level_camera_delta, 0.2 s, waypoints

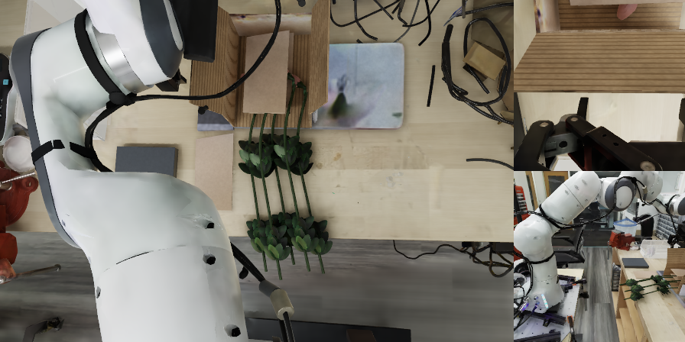R -235 686 288, 0 100 6, -7 6 -100, 86. Camera 865, -15 98 12, 99 15 0

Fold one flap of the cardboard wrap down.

R528499505503499503501
